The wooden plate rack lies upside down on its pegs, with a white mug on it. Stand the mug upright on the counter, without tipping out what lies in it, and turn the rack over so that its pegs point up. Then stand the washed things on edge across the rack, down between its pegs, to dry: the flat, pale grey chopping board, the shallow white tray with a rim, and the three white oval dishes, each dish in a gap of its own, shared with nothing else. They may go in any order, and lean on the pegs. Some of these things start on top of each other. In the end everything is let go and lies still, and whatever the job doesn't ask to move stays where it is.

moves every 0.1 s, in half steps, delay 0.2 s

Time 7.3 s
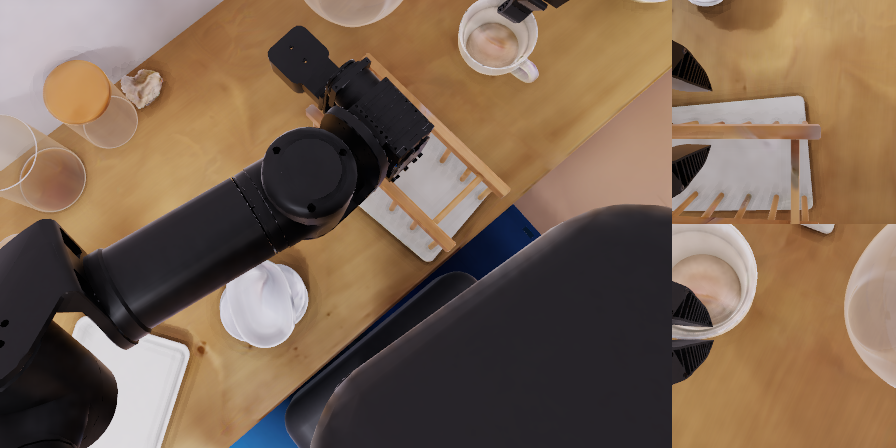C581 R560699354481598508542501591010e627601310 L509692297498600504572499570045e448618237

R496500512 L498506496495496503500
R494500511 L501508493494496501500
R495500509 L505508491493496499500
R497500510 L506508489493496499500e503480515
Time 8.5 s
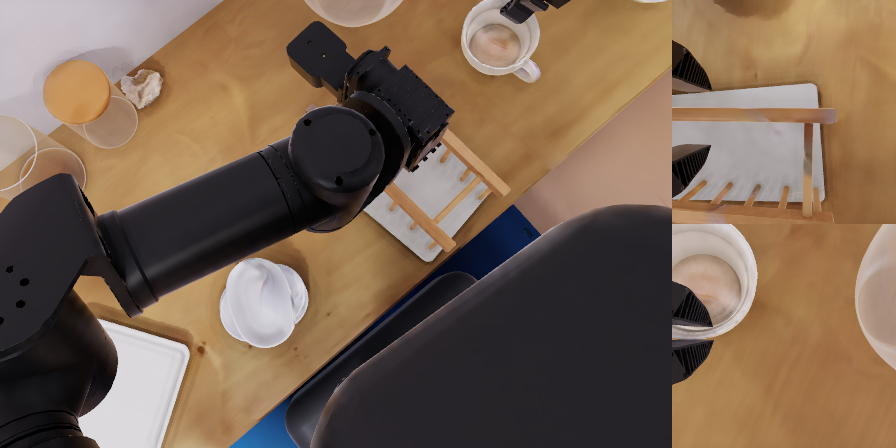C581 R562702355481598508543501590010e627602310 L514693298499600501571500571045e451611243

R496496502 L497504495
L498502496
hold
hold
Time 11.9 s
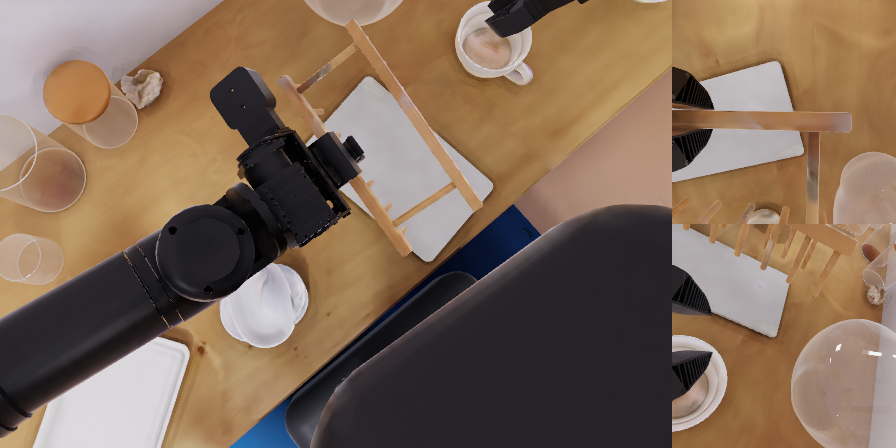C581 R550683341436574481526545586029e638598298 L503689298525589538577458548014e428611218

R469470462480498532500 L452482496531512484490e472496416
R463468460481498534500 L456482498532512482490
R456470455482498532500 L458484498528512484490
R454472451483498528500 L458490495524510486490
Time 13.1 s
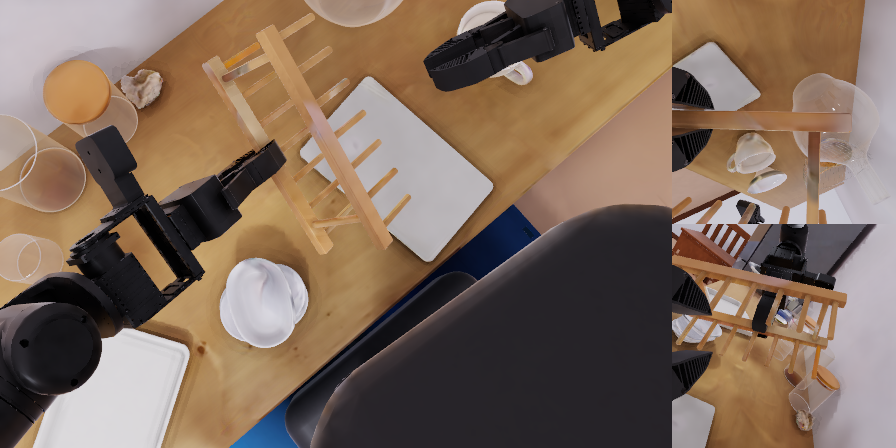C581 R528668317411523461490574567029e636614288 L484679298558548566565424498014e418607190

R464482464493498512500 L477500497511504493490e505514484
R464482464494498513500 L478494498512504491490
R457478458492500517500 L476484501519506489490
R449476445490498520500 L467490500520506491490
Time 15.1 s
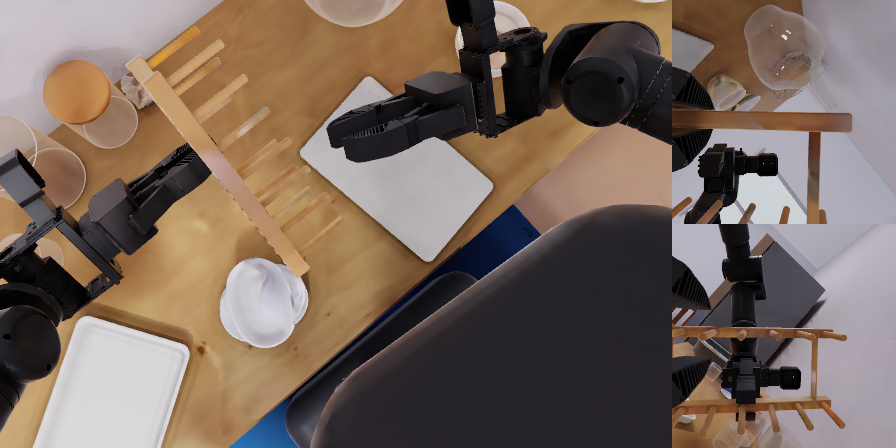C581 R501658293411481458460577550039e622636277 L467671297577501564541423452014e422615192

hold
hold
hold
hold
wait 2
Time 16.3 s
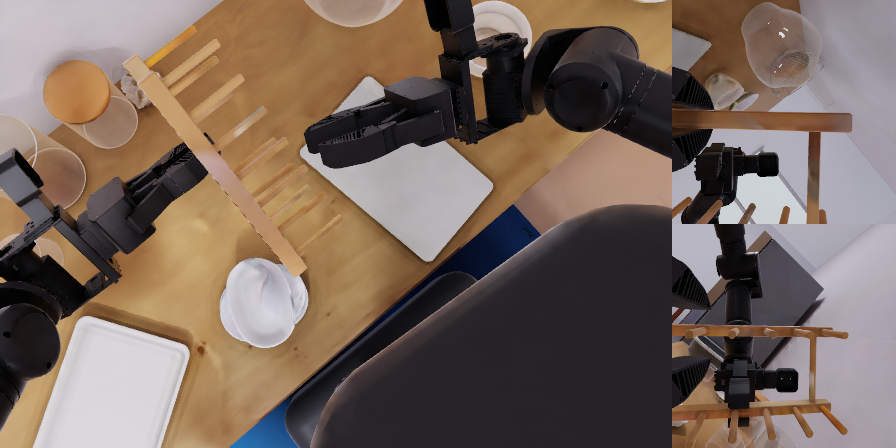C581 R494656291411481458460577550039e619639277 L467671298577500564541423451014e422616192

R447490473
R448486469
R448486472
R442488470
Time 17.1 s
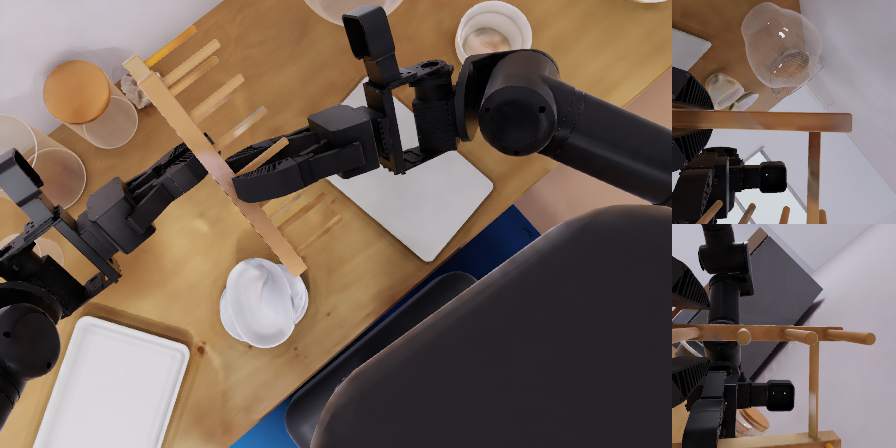C581 R475652281412479458459577549035e606646275 L467671298577500564541423451014e422616192

R500502500500500500487e496504492
R503504500500500500487
R503504500500500500487
L498502499500500500527
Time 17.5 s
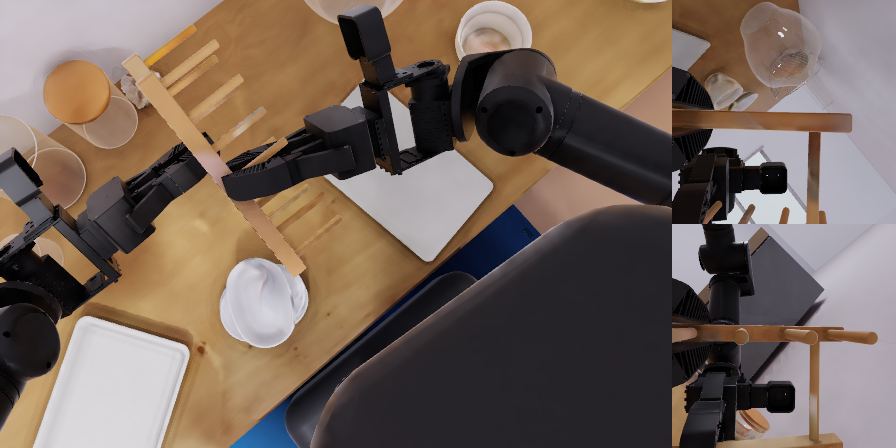C581 R474651281412479458459577549014e605647274 L467671298577500564541423451014e422616192

L498502499500500500527
L498502499500500500524
L500502500500500500510
hold
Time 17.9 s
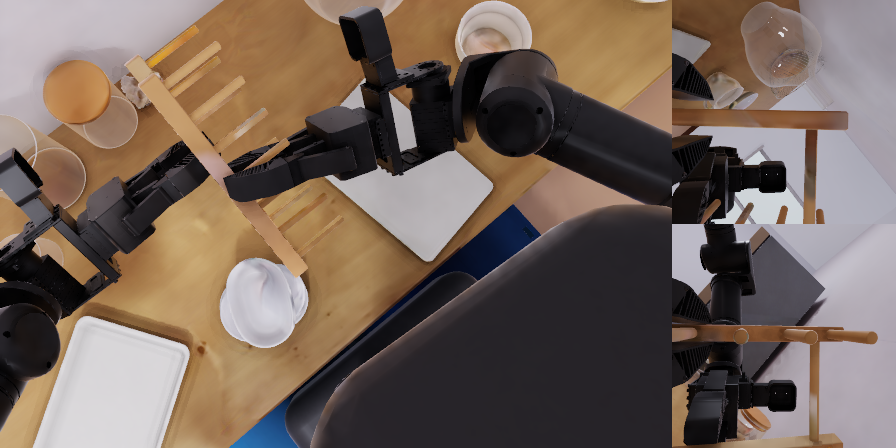C581 R474652281412480458459577549014e605647274 L467671298577500564541423451034e422616192

hold
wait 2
L479496478498500503500
L458490457495498506500
L443488447494496508500
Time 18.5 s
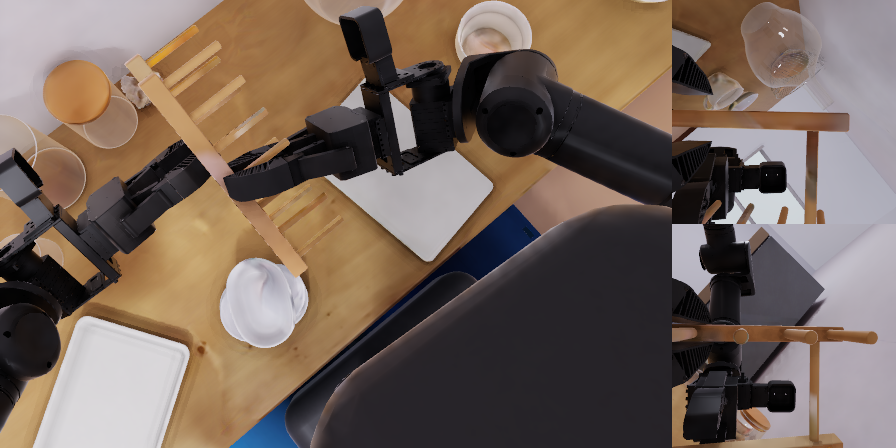C581 R474652281412480458459577549014e605647274 L466671297577500564541423451039e422615191

L466492468
R496514499513494493490 L483504466489496514500
R491528495528486487490 L489514453480494525500
R488530499535484484490 L479516443476490530500
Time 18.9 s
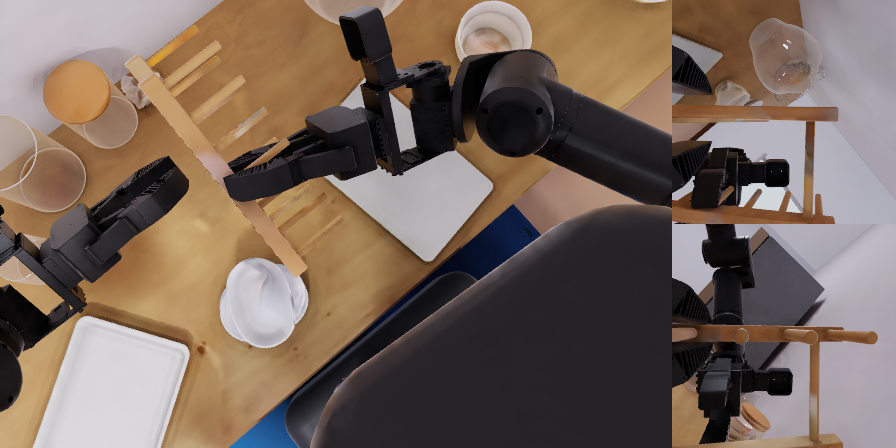C581 R474653281412481457459577550014e605647275 L458670289575507565546423455039e419610183

R487530497534484486490 L487512446475490529500e497458426
R488530496534484486490 L488512444475490529500e505462430
R488530496534484486490 L485510448478490528500
R488530496535482484490 L487512446478492528500
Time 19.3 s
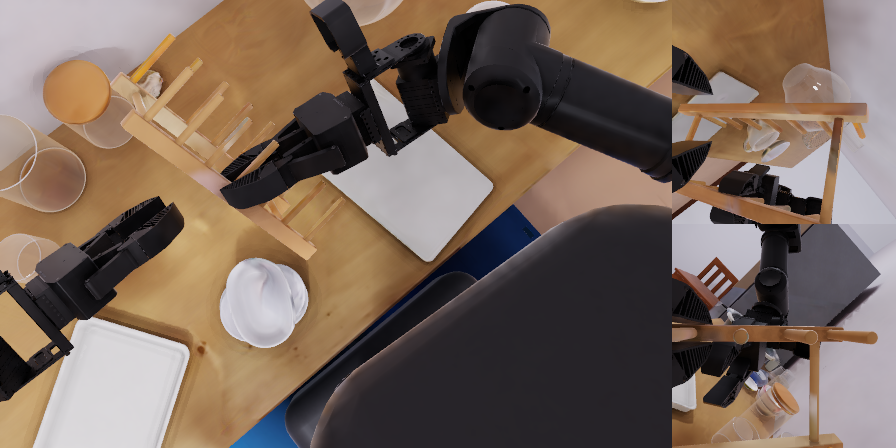C581 R472660280416502446461568562014e602645285 L455674278566534567564428473039e418601170

R487530497535482484490 L485510448476492530500
R487528497534484486490 L484510449476490530500
R488530496534484486490 L486510450476490530500
R488530496534482486490 L485510448476490530500
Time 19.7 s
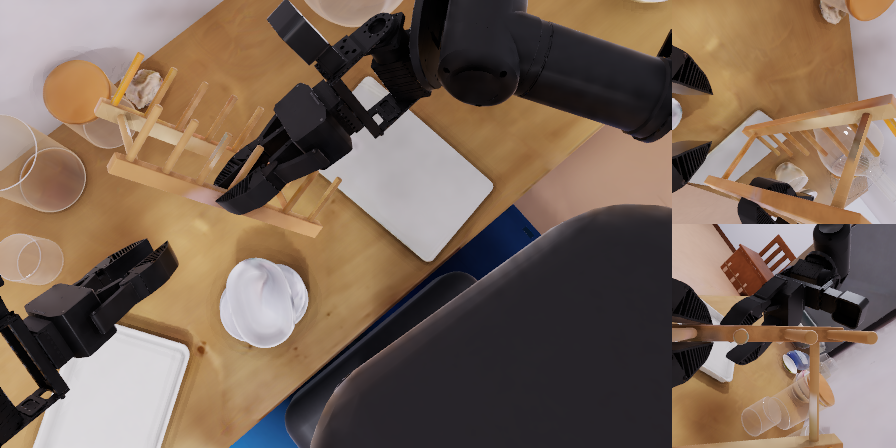C581 R470667279424526440461556573014e596642295 L451679267552558563579440490039e419594159

R487530497534482486490 L485510448478492528500
R487530497534484486490 L485510448478492528500
R487532494534484486490 L484512449476490530500
R487536494534482486490 L484510449476490530500
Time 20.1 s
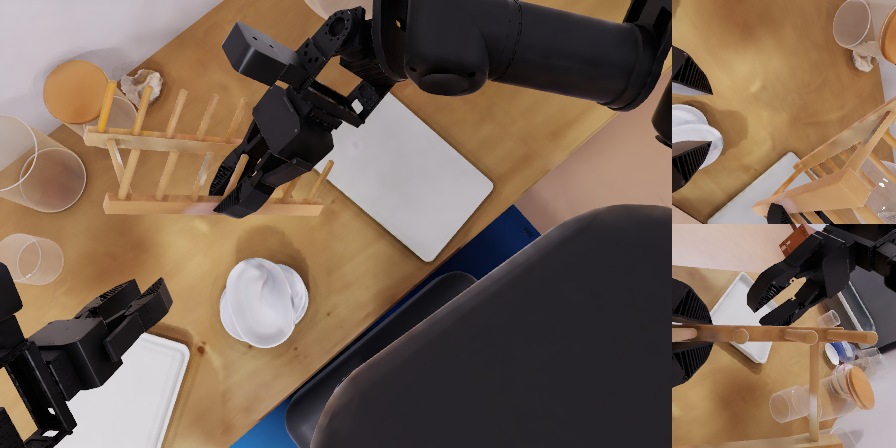C581 R468675279436548440457542580014e589639302 L448682256533578553590458506039e421590152

R485544496535482484490 L485512448476490530500
R485556496535484484490e438490514 L485512448476490530500
R484564495534484486490e438492507 L487514446476492527500
R486570492531484484490 L489516446476492527500
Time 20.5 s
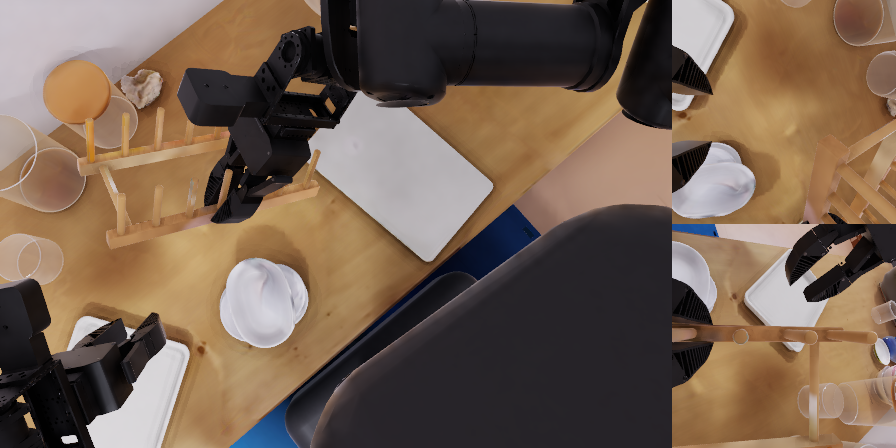C581 R466684279448568448452527583014e578636308 L444685245510591540596481519039e422588151

R485572496531484484490 L492516448476492527500
R490548500520490491490 L502510466483496515500
R492546501520490491490 L499510469487496513496
R491550505523490490490 L490512464485494519500
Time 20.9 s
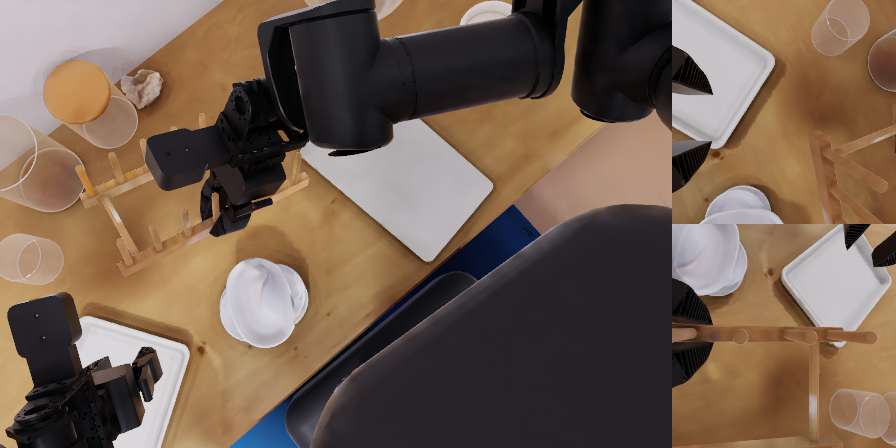C581 R463696277460582459446515583014e567634309 L441688235491596526596502527039e422589152

R488546496522490492490 L497514462485494516500
R495530503512496494490 L501508480491498508500
R496524505511496496490 L501506483492498507500e502516504
R495524506512494494490 L496504482491496508500e502518504
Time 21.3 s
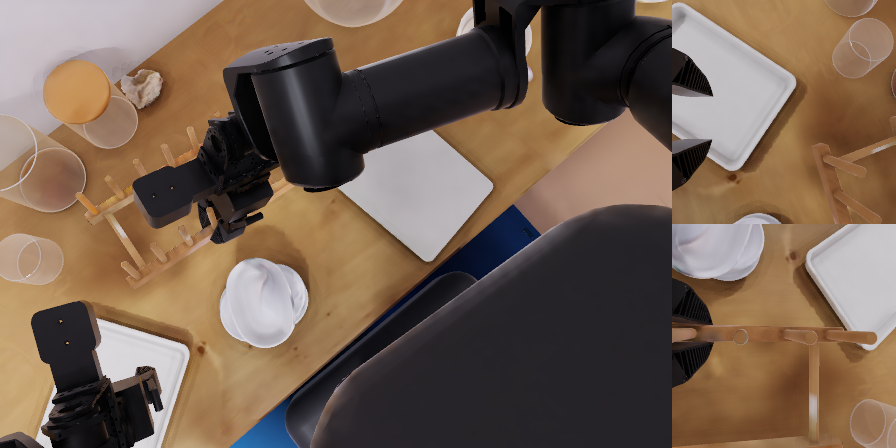C581 R461706277468589468441507580014e558633307 L439690229479596515594516530036e421592154

R496524499512494494490 L496506482491496508500
R495520503511496496490 L496506486494498508500
R496516505508498496490 L497504490495498506500
R496512505507498498490 L499504489496498505500
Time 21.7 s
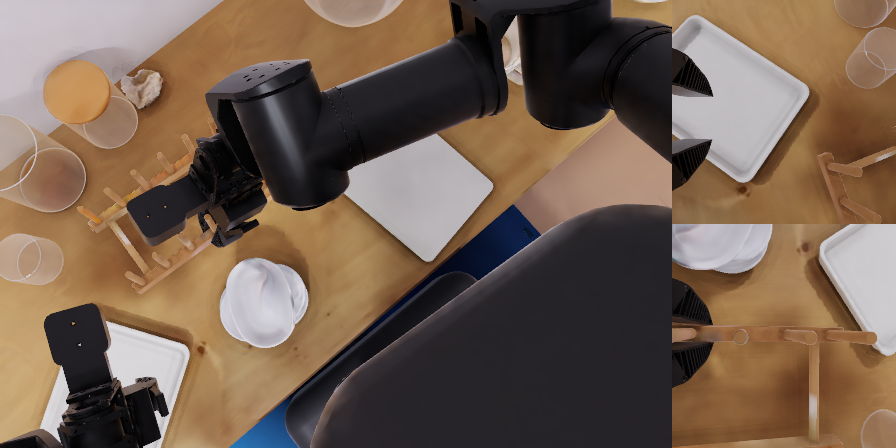C581 R461710277473593474438504579014e553633306 L438691225473596509592523531036e421594155

R496510505506498499490 L500504490496500505500
R496512505506498499490 L499502489495500503500
R495510503506498499490 L499502492496500502500
R495510503506498499490 L496502492496498505500
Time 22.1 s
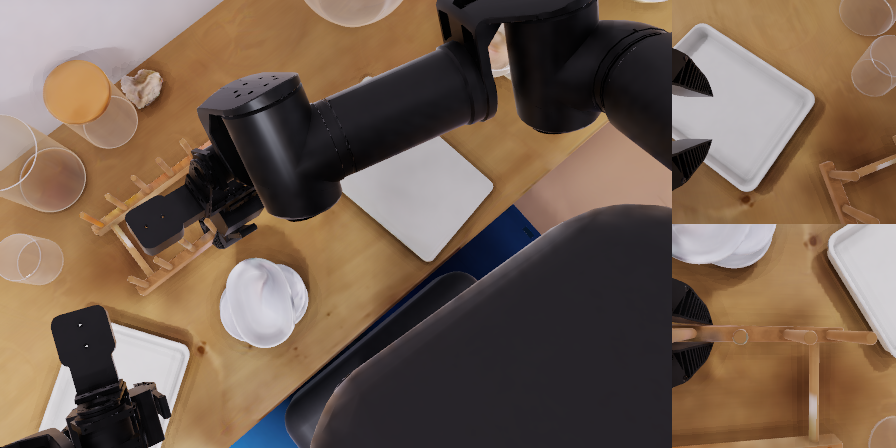C581 R460713277475594477437502578014e551633305 L438692224469595506591527531036e421595156

R496506505 L498502493
R498502506 L502502497
R498498506
R498498506
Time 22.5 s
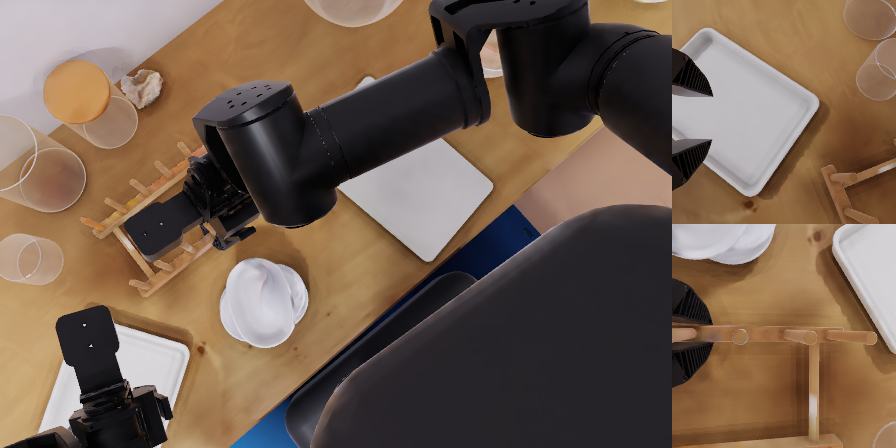C581 R460715277476595479436501577014e549633304 L437692223467594504590530531036e421596157

hold
hold
hold
hold
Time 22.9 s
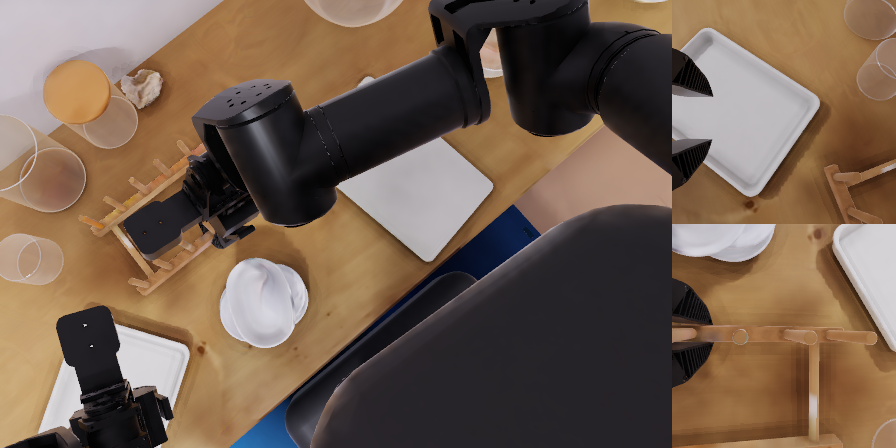C581 R460715277475595479436500577014e549632304 L437692222467594504590530531036e421596157

hold
R500512497498500499490
R500522497
R502530497498500496490
R504530495497500495490
R504518495497500498520
R505508497498500499520
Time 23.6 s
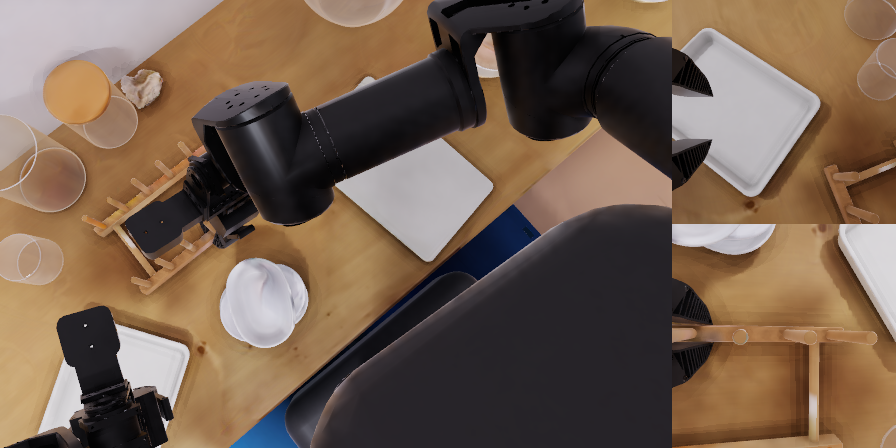C581 R459718277476595478436502577014e549633303 L437692222467594504590530531036e421596157

R502504497498500499517
R502502497498500499507
R502502497
R502502497
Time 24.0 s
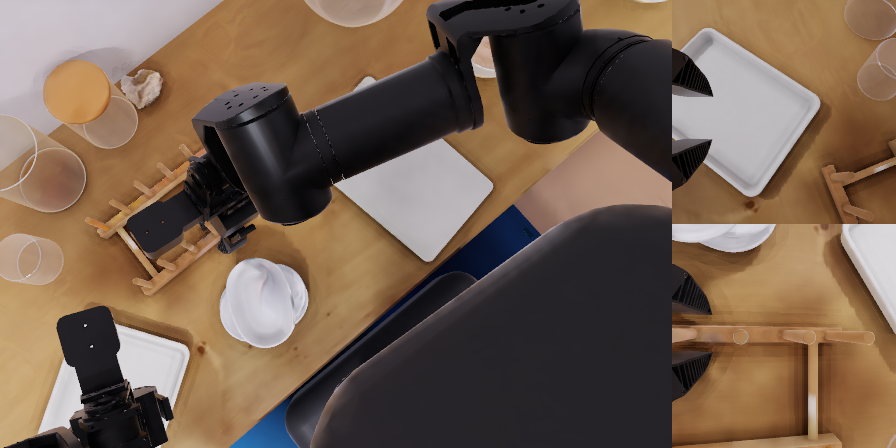C581 R459720277477595478436503577031e548633303 L437692222467594504590530531036e421596157

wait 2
R506472502
R511442509
R506422515
R501446511
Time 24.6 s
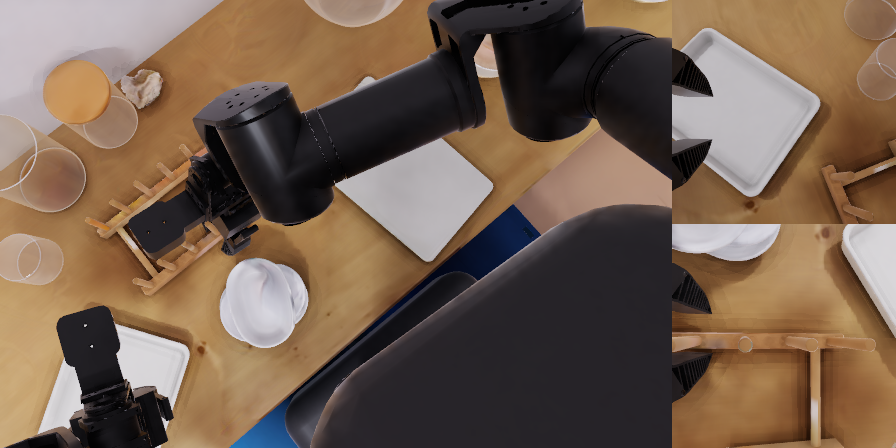C581 R461719277478595477436504577032e549633303 L437692222467594504590530531036e421596157

R501448508
R507436508
R502420514
R499444507
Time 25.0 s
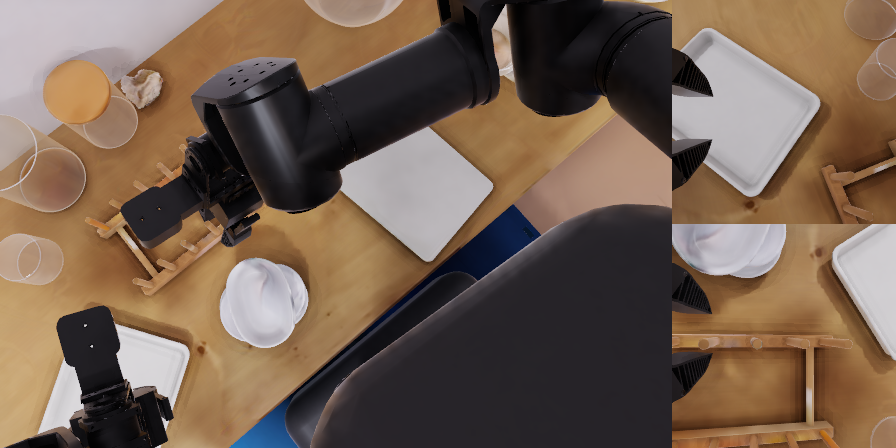C581 R463706279478595477436504577032e551629309 L437692222467594504590530531036e421596157

R510464526502516504500
R526470541501530506500
R532480550501536506500
R531490548499538507500
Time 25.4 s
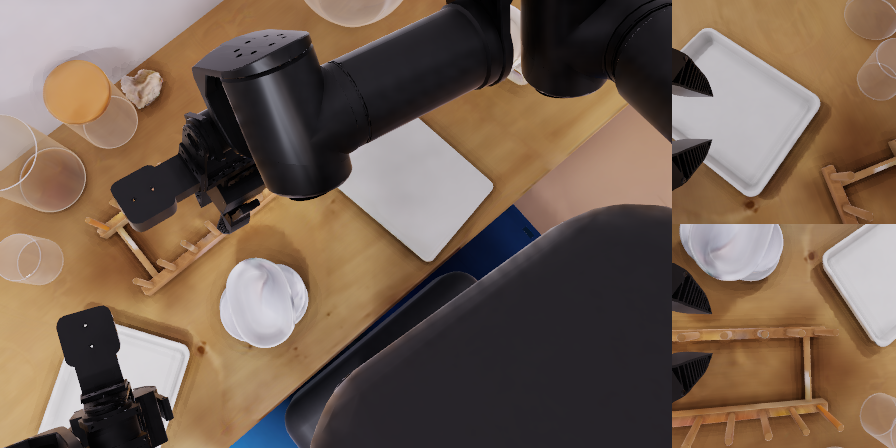C581 R464696281476595479439503579032e552627312 L437692222467594504590530531036e421596157

R532498546499540507500
R534500550499540507500
R531496558502540507500e545492518
R530496565503544505500
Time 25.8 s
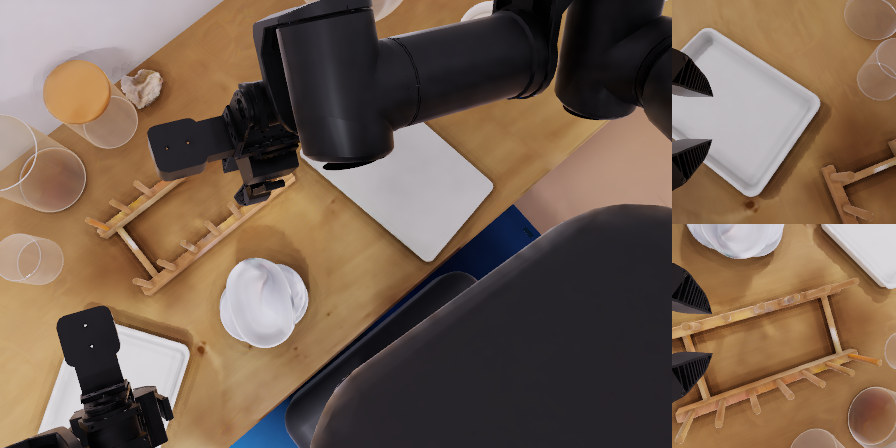C581 R470694291467593486462500593032e563633309 L437692222467594504590530531036e421596157

R533504562502540504500 L525504517
R530510546499532504500 L549510531
R524512534499526504500 L560514534
R522514533499526504507 L559514531
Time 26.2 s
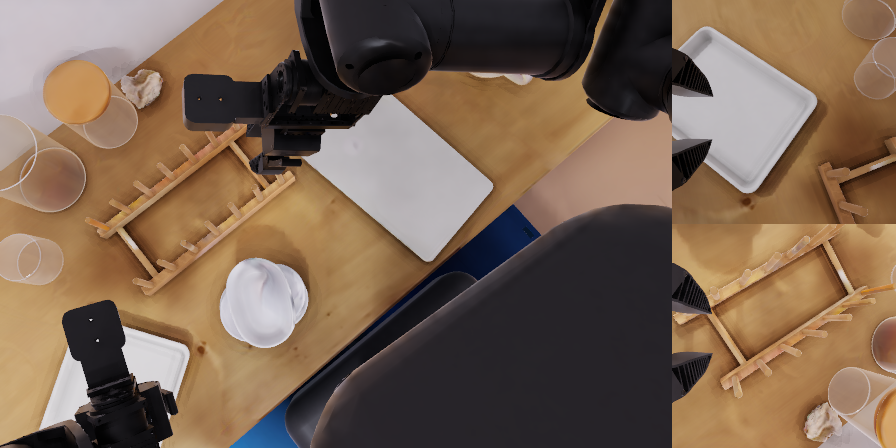C581 R477694303461592499491498600032e572635309 L440692225466594504590531532036e420598160

R524516534499528504507e536510487 L561514536
R522516530500526503505e535502497 L559514531
R528524542503528502507 L556514532e499526568
R526528538502528504506 L560514534e490500599
